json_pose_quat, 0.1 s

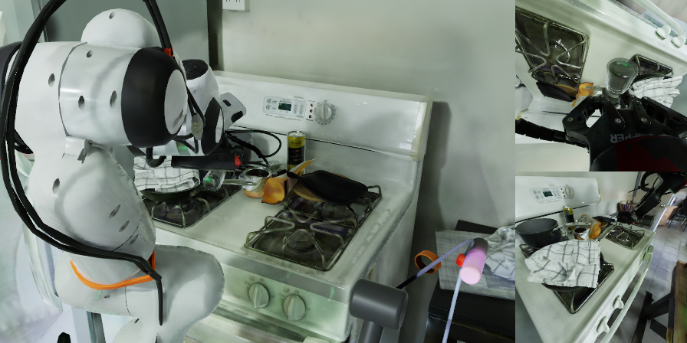R 465 132 179, 53 15 -83, -27 96 0, 40. Camera -484 -442 656, 82 41 -40, 44 -90 -1
{"arm": {"position": [0.465, 0.132, 0.179], "rotation": [0.286, -0.128, 0.949, 0.041], "gripper": 0.040}}

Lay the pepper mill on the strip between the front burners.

{"arm": {"position": [0.447, 0.126, 0.172], "rotation": [0.298, -0.135, 0.944, 0.041], "gripper": 0.000}}
